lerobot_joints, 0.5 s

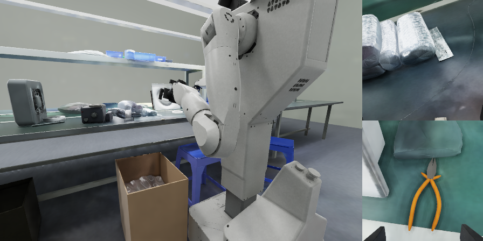R joints -73 -31 83 53 -95 -35 -17, 908 -194 101, 67 14 -73, 14 -99 -6, 57. L joints -26 16 2 -141 -3 45 1, 443 259 144, 94 3 -35, -8 -95 -30, 90. Camera -498 652 206, 86 -47 -20, -48 -88 0
{"right_j1.pos": -73.5, "right_j2.pos": -31.2, "right_j3.pos": 82.6, "right_j4.pos": 53.4, "right_j5.pos": -95.1, "right_j6.pos": -35.0, "right_j7.pos": -17.3, "right_grip.pos": 64, "left_j1.pos": -26.3, "left_j2.pos": 16.0, "left_j3.pos": 1.5, "left_j4.pos": -140.7, "left_j5.pos": -3.1, "left_j6.pos": 44.9, "left_j7.pos": 1.1, "left_grip.pos": 100}

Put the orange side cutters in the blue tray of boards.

{"right_j1.pos": -73.9, "right_j2.pos": -22.2, "right_j3.pos": 85.3, "right_j4.pos": 36.0, "right_j5.pos": -90.8, "right_j6.pos": -33.2, "right_j7.pos": -6.5, "right_grip.pos": 66, "left_j1.pos": -26.3, "left_j2.pos": 16.0, "left_j3.pos": 1.5, "left_j4.pos": -140.7, "left_j5.pos": -3.1, "left_j6.pos": 44.9, "left_j7.pos": 1.1, "left_grip.pos": 99}
